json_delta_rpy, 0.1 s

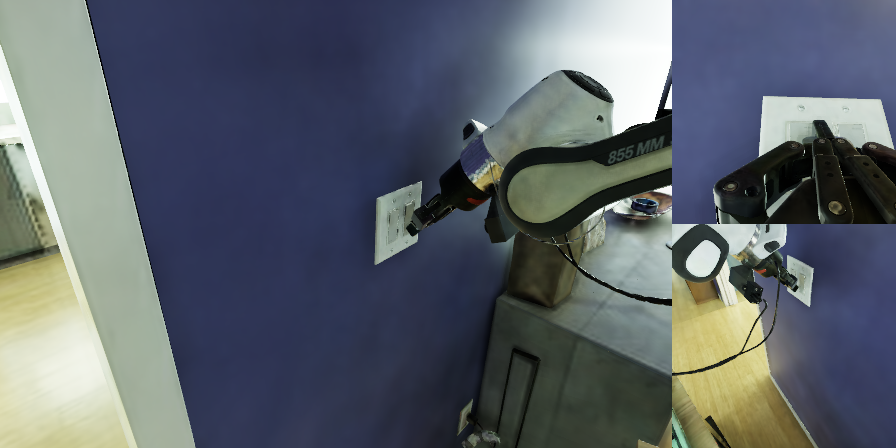R 576 -154 358, 64 -11 -76, 18 98 1, 0. Camera 328 463 669, 51 -75 -42, -83 -56 -1

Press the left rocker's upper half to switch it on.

{"arm": {"position": {"x": 4.5, "y": 11.9, "z": 15.2}}}
